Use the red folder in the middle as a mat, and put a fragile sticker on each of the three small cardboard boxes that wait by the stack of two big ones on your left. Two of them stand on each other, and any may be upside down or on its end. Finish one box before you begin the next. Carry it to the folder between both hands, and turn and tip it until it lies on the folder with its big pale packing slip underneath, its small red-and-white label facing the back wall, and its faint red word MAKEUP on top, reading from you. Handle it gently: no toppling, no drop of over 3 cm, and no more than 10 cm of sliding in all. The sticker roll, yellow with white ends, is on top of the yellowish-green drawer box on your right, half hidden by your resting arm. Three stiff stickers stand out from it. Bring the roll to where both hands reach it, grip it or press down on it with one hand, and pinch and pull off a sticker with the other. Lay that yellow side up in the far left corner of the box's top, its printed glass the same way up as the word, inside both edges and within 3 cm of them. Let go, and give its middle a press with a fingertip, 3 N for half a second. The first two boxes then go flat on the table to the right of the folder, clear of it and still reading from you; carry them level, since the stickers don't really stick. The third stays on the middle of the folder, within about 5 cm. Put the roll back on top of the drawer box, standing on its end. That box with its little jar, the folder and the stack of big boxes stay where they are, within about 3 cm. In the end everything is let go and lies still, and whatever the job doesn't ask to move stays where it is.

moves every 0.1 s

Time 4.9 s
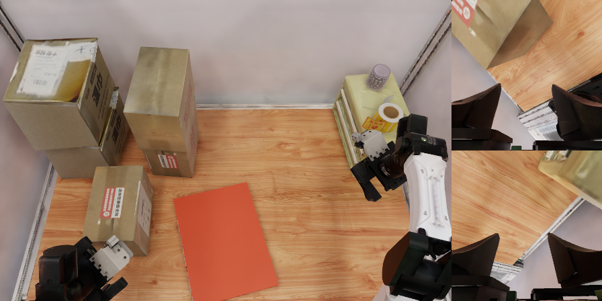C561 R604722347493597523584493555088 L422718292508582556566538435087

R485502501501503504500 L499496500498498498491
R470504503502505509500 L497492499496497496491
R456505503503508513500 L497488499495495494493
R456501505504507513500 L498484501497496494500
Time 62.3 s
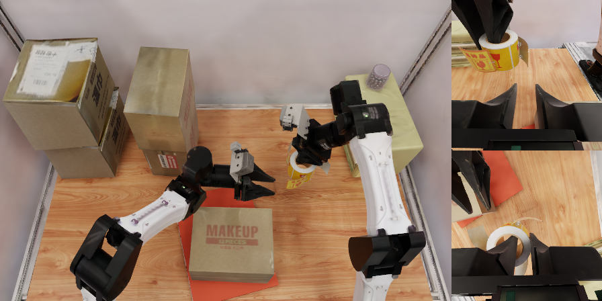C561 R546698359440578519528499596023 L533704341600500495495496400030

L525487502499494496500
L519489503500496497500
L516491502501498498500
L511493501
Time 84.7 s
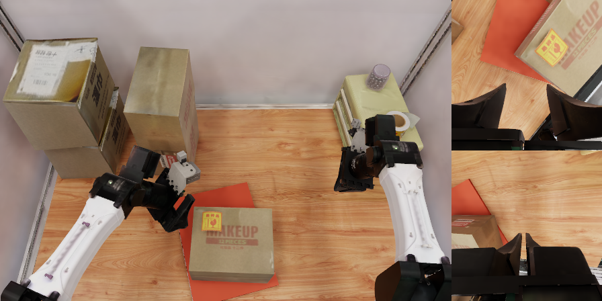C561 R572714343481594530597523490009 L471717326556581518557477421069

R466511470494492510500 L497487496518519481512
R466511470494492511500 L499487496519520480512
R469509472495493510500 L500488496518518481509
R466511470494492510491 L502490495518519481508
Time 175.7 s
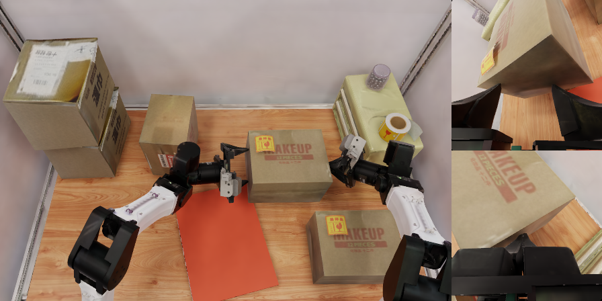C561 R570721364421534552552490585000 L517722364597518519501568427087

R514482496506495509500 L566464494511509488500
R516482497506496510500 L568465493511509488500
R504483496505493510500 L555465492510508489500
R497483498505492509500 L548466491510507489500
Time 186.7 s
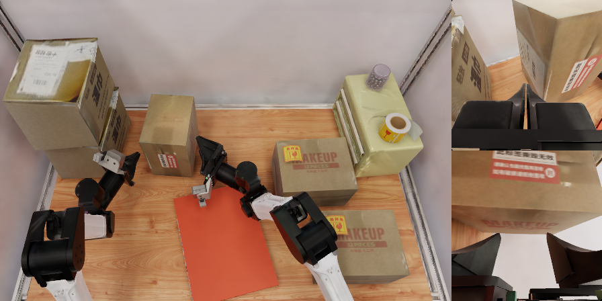C561 R479730385413496549498401489083 L434729379543496590590506458000

R501503501
R500503501
R500503500
R499502500
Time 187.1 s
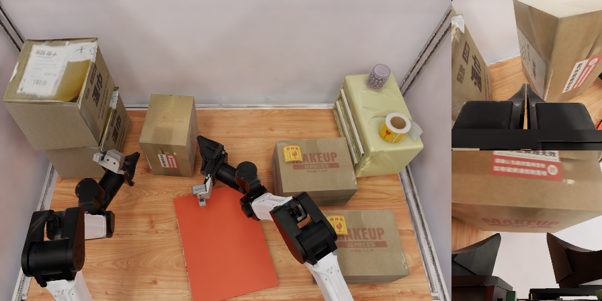C561 R479731385414497551498401489083 L434729379542496590591506458000

R499501499
hold
R494501500 L503499508500500500500
R489501501 L505500515499498500500
R490500502 L510500521499499500500
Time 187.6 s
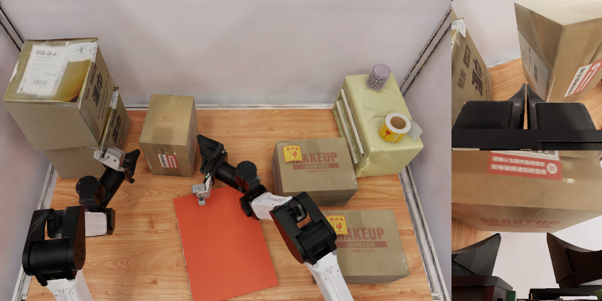C561 R479730386414496551498401488083 L435728382542495590591506458000

R493502501 L514504521498501500500
R494504498 L514506520498504500500
R495505498497499499500 L511506520498506500500
R494505498497499499500 L510505519498506500500
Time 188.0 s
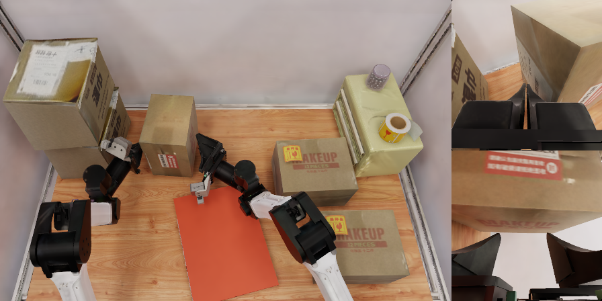C561 R478730387415496552498401488083 L438728389544495590590506456000

R492506499497499499500 L511503517499507500500
R485504498 L516502509499506500500
R479503498499498500500 L521503502499506500500
R474501490499494500500 L531504492498511500500
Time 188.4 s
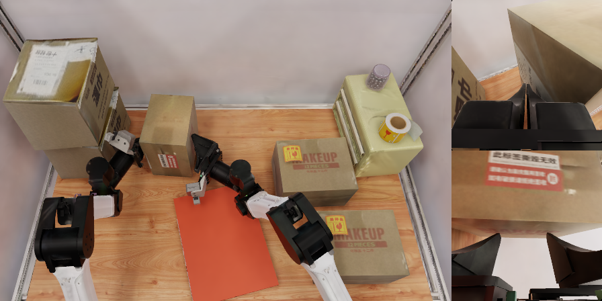C561 R475730387414496551498401489083 L440728393547495588588506453000

R472500483499491500500 L539503487498515500500
R474493478500489500500 L539493486501517500500
R471485474501488501500 L543484484504519500500
R470479473501488501500 L543476483504519500500
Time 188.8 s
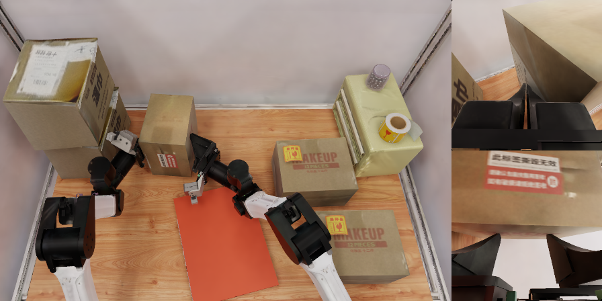C561 R474730387414496551498401489083 L441728393548495588588506453000

R470473472501488501500 L543468483505519501500
R471467472500488501500 L542462483504519501500
R472461473500489500500 L541456482504518500500
R474453473500489501500 L541448481505518500500
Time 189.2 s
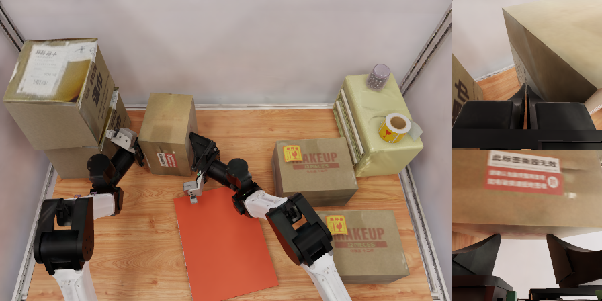C561 R473728387415497552497401490083 L441726393548497588588505452000

R475448472501489501500 L541442481506518500500
R478444468502490502500 L543442475506520500500
R480443465503490502500 L545445469504522500500
R484447458504491503500 L549456460502523500500
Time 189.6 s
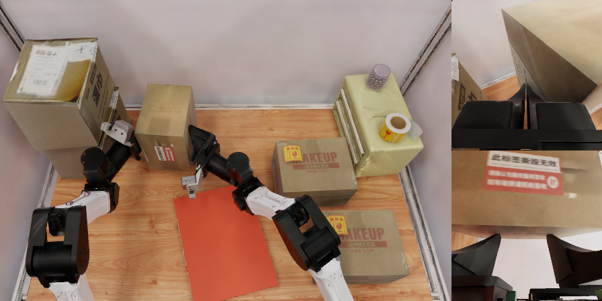C561 R474717386415496552498401488083 L442715392549495587587506451000

R486451453505491504500 L553468452500525500500
R490462448505491504500 L554480446499525499500
R491471446505491504500 L555490442497526499500
R493476446503491504500 L555495441496527499500
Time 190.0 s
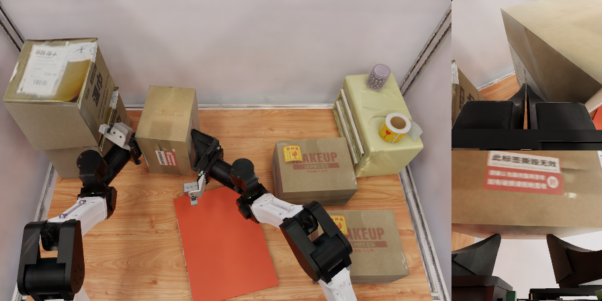C561 R476712379415495553498401488083 L445710386552496585585506448000

R490475456503491504500 L552493450497526499500
R491474456502491505500 L552491448497526499500
R492474455499493505500 L552489445496528498500
R491477457499492505500 L551492448496527498500
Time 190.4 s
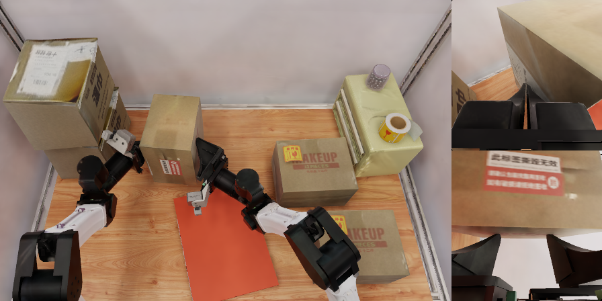C561 R480713372416497555498400490083 L448711379556500583583503444000

R491477456496494505500 L551491445495529498500
R492480456492496504500 L550488445494531499500
R496486451487498503500 L551490439492533499500
R492486459490496503500 L548489446494531499500
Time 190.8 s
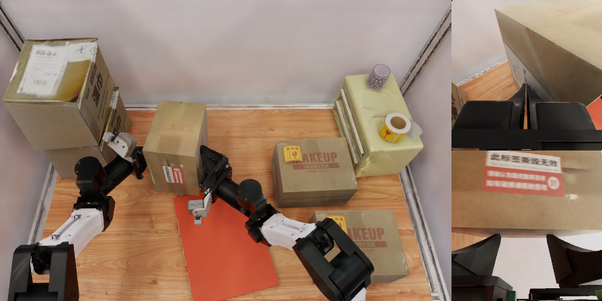C561 R483710364420500560499400499083 L452709372564505577577499436000

R493485460487498505500 L547485447494532499500
R495488459484500506500 L546482447494534500500
R497487452479503507500 L547482443490538500500
R498478449478504509500 L547474441491539499500
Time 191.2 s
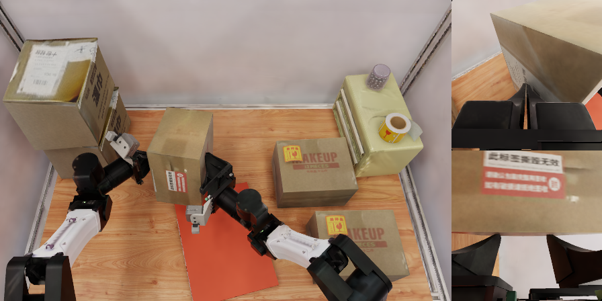C561 R486710358425507566501401511083 L455709367571511569570494429000

R499476451477506512500 L546471440491539499500
R497484462483502510500 L542479444493534498500
R499490464482503510500 L541486442490534498500
R501492466481505511500 L541491440487534497500
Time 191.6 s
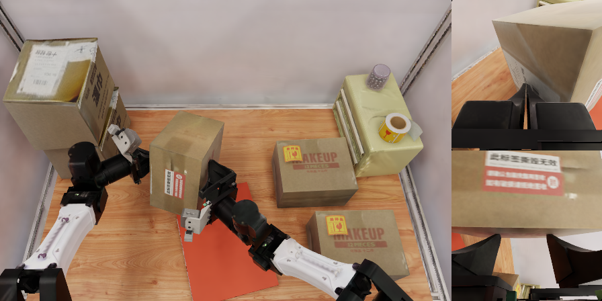C561 R489704347433515573510405529083 L459703361581517556558491419000

R503487462480507514500 L543489437485536497500
R502477459480508518500 L544488438485536496500
R501473460480509521500 L543493438483536495500
R501477462480509522500 L542497437481534495500
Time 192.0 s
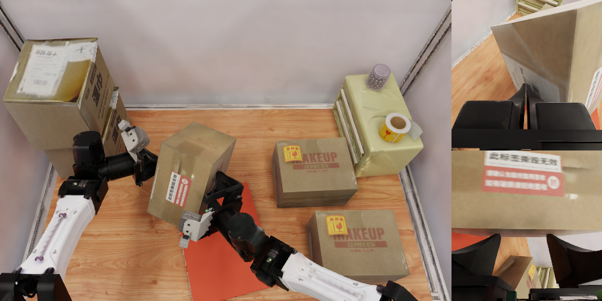C561 R492701337441523578524413543083 L465700355588525541545486412000

R501478465480510523500 L540500438480533495500
R502479467481510525500 L538499438480531495500
R503478469481511526500 L537496437480530495500
R503478470482512528500 L537496437480528495500
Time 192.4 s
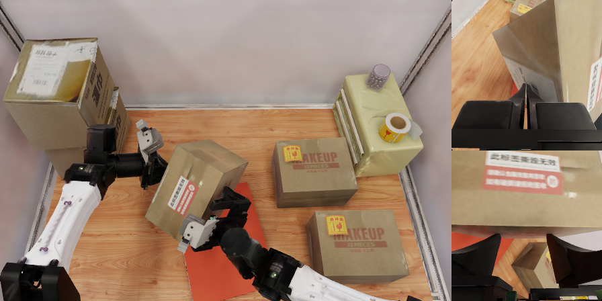C561 R495702327448531580540426555083 L471702349591534523532479407000

R503478471483513529500 L536497438480526496500
R504481471483515530500 L534501439480525498500
R505483472484516531500 L532504441480523501500
R507488473484517531500 L531505441480522502500
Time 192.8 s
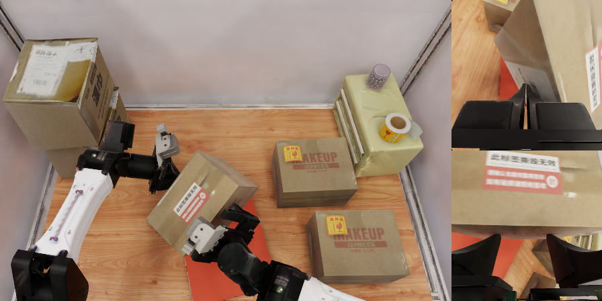C561 R498703318454538581558444559083 L478704342591542506518475405000

R508494473484517531500 L530506440480521503500
R510498474485518532500 L530507439480521504500
R512503475485519532500 L530507438480521504500
R513506476487520531500 L529508438480520504500
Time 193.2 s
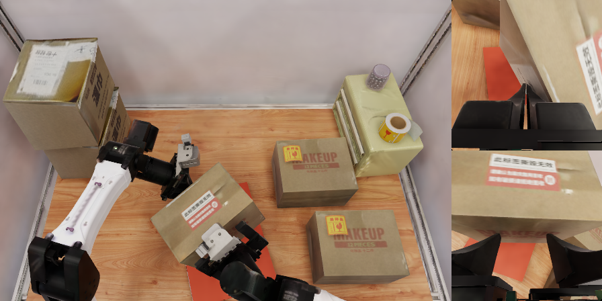C561 R501704308457541580575467557083 L485709335586550490506471405000

R512508479488519529500 L528507439480518504500
R508503488492515523500 L521500447482514502500
R505501493495513521500 L519499452483512500500
R502498497497511519500 L518498456484510499500
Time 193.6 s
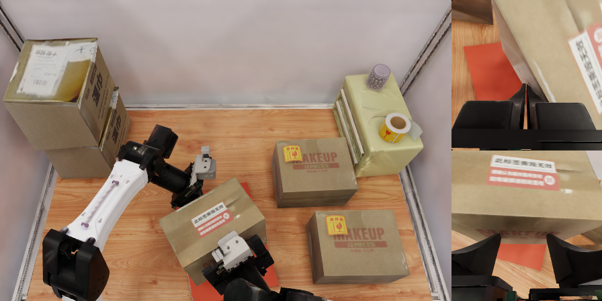C561 R503708301459543580584485551083 L489714330580556480499468405000

R502498497499510518500 L518499456483510498500
R501496500500508516500 L516497458483508497500
R500495503501507513500 L514496460483507496500
R498494505502506512500 L512496461483506496500
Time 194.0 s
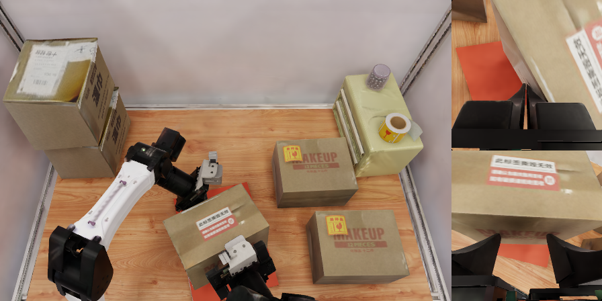C561 R504710299460543581587491548083 L491716328578558476496467406000

R498495505502505511500 L511498461483505496500
R498497505503504510500 L511500460483505496500
R497497505503504510500 L511502460482505496500
R496496506503504510500 L510502460482505496500
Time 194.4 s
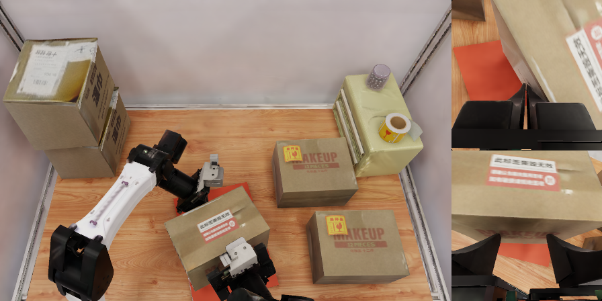C561 R505713298460544580587491548083 L491718327578558476495467406000

R496493507503504510500 L510499461482505496500
R496491507503504510500 L510497462483505496500
R496490507503504510500 L510495462483505496500
R496489507503504510500 L510495462483505496500
R496489507503504510500 L510495462483505496500
R496489507503504510500 L510495462482505496500
R496489507503504510500 L510495462482505496500
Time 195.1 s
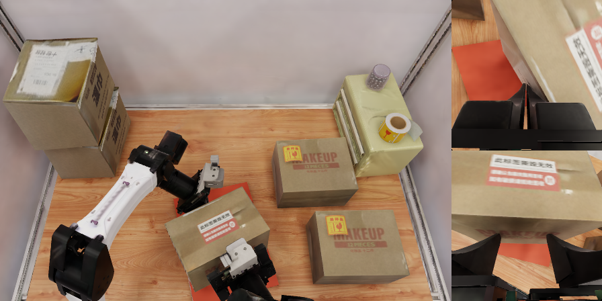C561 R505713298460544580587492548083 L491719327577558475495467406000

R496489507503504510500 L510495462482504496500
R496489507503504510500 L510493462483504496500
R496489507504504510500 L510493462483504496500
R496489507504504510500 L509492462483504496500
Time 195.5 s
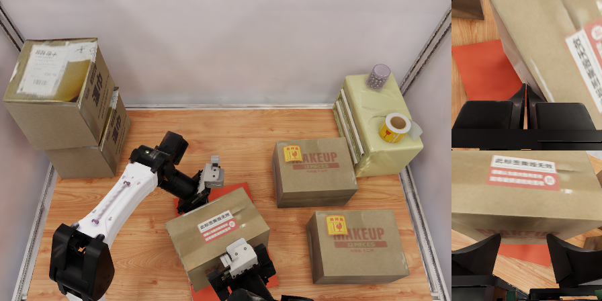C561 R505714298460544580587492548083 L492720327577558475495467406000

R490499508505500512500 L510506464484504495500
R485508508507496514500 L510520467486504494500
R487521507507494512500 L509526466485504494500
R488524507507494511500 L508524465485504494500
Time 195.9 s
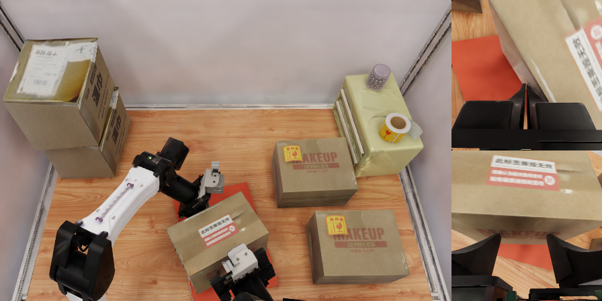C561 R505722298457542580586491551083 L491727327577559475495467406000

R487511507506495511500 L509512466485504494500
R490508507504498510500 L508509466485504494500
R492505507502500509500 L507509466484504495500
R497501504501501506500 L504509476488503497500
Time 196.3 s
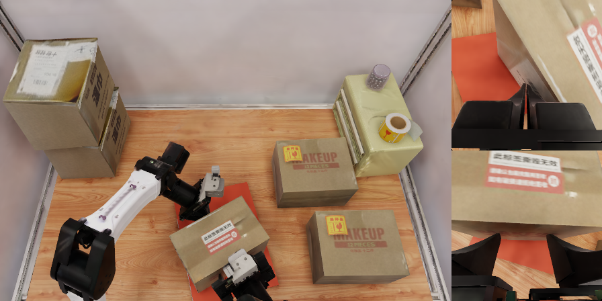C561 R506730298456541580584489552083 L491731327577559476494469405000

R502500501500502503500 L500509485492502499500
R508499494500502501500 L495508495494501500500
R513498488500503500500 L491508506497501501500
R518500480499501499500 L485505512497500502514
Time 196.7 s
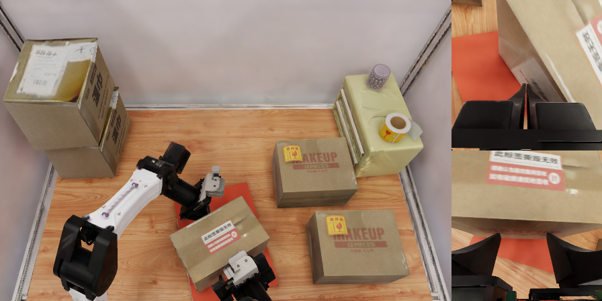C561 R506729296456541580584489553083 L491733328576559475494468405000

R521502472498499498500 L482501516497499503505
R527505479495496497493 L474487514500495504510
R532509488492495495493 L470477509503493506500
R535511496490493493494 L467469505505491507507
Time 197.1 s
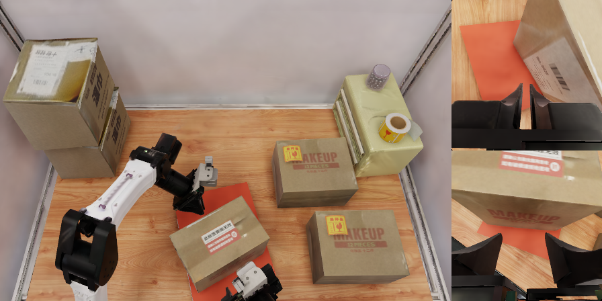C561 R509727290451542576582492557078 L486733335575563480499470405010

R526513497491493493500 L475468501505493505500
R524515498491492492489 L476457496509493505511
R524517499491491491489 L477454492510492505511
R526516501491491491492 L475454488511490506508
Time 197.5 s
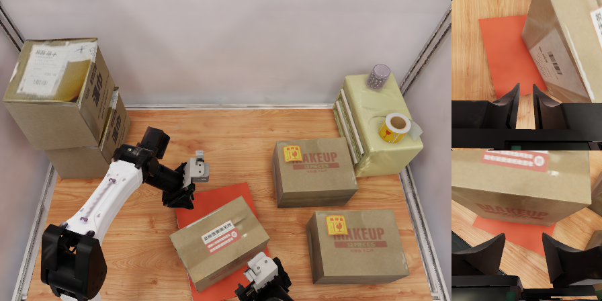C561 R516726292449549571579495560067 L478723338571570493508482402021

R527511503491491492488 L474454481511489507511
R524511501491490492489 L473459474511488508511
R521511501491490492492 L476468473509489509508
R519507501492490493489 L479473468510488509511
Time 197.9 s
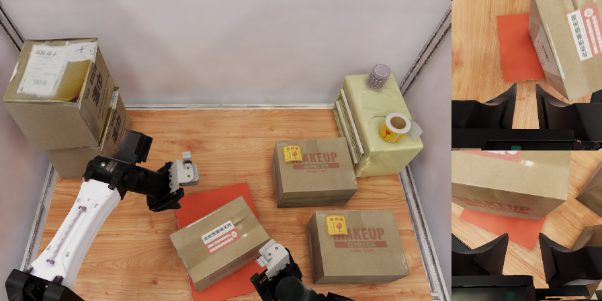C561 R524728295450557565577495563055 L471708333566574512518499402033

R517501502492489495489 L480476465511487509511
R514496502494489498492 L484483464509488508508
R513492504494489499488 L484485463511487508511
R512492503494488499489 L483489463512486508511
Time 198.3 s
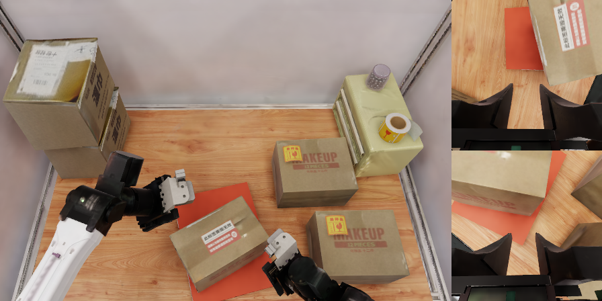C561 R531727299450563560575496566039 L467700322558577528527514405048

R510492503494489499492 L484497465510486507508
R510491504494488500489 L483503465512484507511
R510491504493487500489 L483510466514482506511
R509492503494488500492 L484515472511483506508
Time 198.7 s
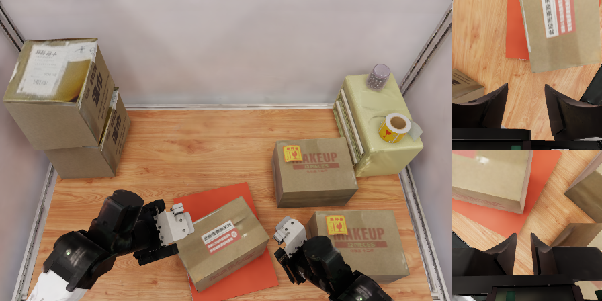C561 R536724304450567555573499568026 L464700309549576543533529410062

R508488507493486502488 L485520475514482505511
R507487509492484503489 L486524481516479505511
R503486517491483505484 L491535483519480505518
R500486523491483507492 L494535487521481503511
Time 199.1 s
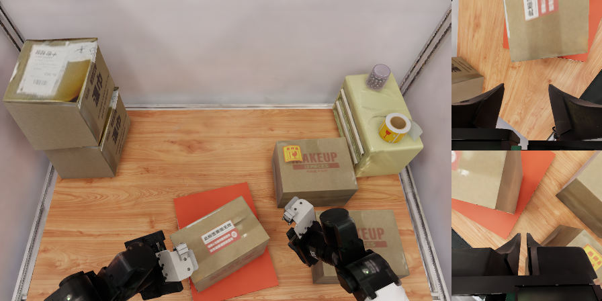C561 R541720312447570547569504572008 L463709298540573556537544418079

R488494523491482509488 L500531496525483498512
R480497525491482512495 L505529499528486495505
R473503524492484515500 L512526499528491491500
R468507525493485516500 L516523499528495489500
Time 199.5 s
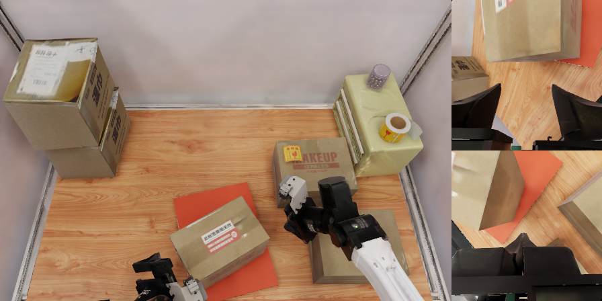C561 R537722321438572532560517578000 L466721292538559571536562430087

R474503516497488514500 L512511504521495488500
R472502516499489515500 L512508505518498488500
R472500515500491516500 L512505504516500488500
R471502516500491516500 L511510502515503491500
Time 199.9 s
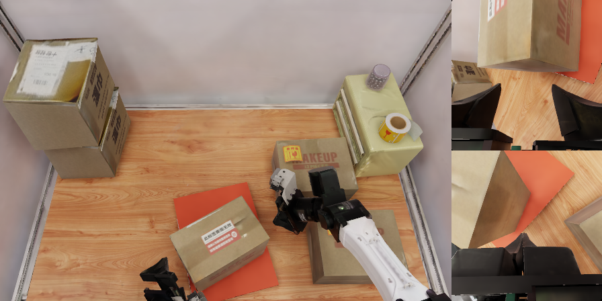C561 R531727326430567523552526581000 L470727292543544579539569440087

R477500511500493513500 L508508501511502495500
R481499506499494511500 L503505504509501496500
R483497503499495510500 L500505504507500498500
R484499501498496510500 L496511504506501501500
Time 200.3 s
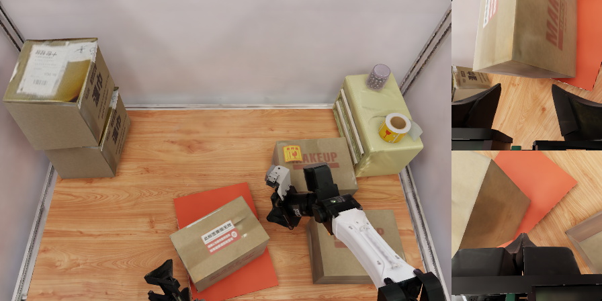C561 R528731330426564520548530582000 L472729292547537580539572443087

R485502499497496509500 L494513503505501502500
R486501497497496508500 L495511503504500502500
R486502495497496508500 L495511502504500502500
R487502494496496508500 L495511502503500502500
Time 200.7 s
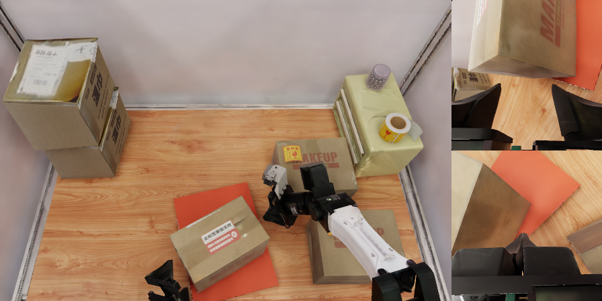C561 R526733331424562519547532582000 L472731292548536580538574444087

R487503494496496508500 L494512502503500502500
R489503493496496507500 L494511502503500502500
R491501492497496506500 L495509502503500502500
R492498492497496506500 L495507502
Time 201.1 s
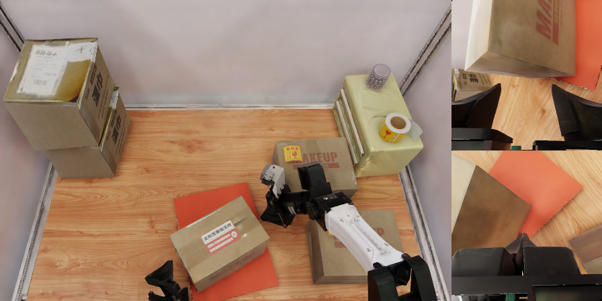C561 R525735331423562517546534582000 L472732292549535580537575445087

R493497492497497506500 L495506502
R493497492497497506500 L495507501
R493497492498497505500 L494508501
R494498492498497505500 L495507501
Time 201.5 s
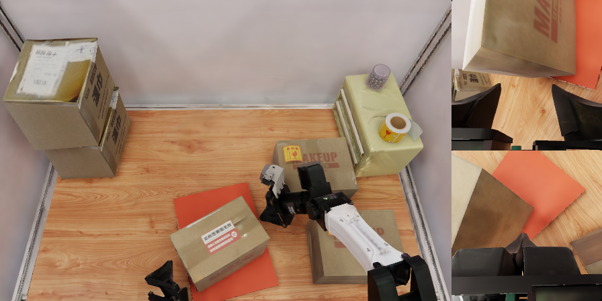C561 R523734331421560516544536583000 L471734292549535580536576445087

R496499493498498503500 L496502501
R498501494498499502500 L498499501
R500501496
R501501498
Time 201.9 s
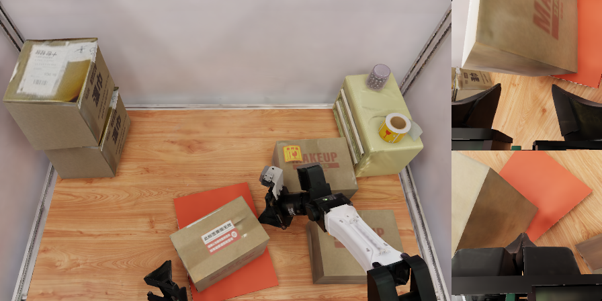C561 R523734329419558514541539582000 L471734293548534581536577447087

hold
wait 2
R495498496 L512496507500505499500
R490497492500502500500 L524491513501510497500
R484496487499500501500 L528492515500509496500
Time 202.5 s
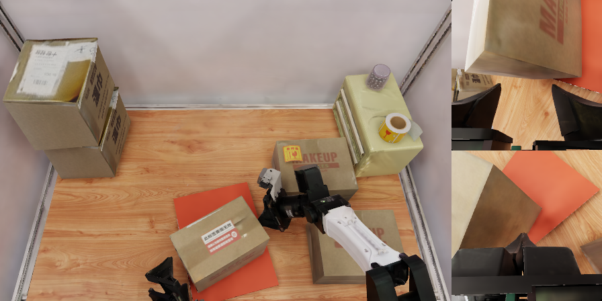C561 R521735326419558511540541582000 L472733296548533581536577447087

R482493485500499501500 L528494512500507496500
R483488485499497504500 L530490502499508492500
R483487480497495506500 L531482498499509487500
R483481476496493507500 L532472497498509484500
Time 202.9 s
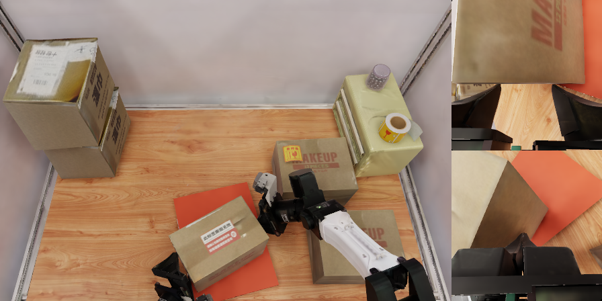C561 R518735324419558511541541581000 L474735298547536581531579447087

R483475475496492508500 L534465497498509482500
R484468475496492507500 L531459496498509484500
R486462474495493506500 L530454495498509485500
R487454476495493506500 L530447492496511486500
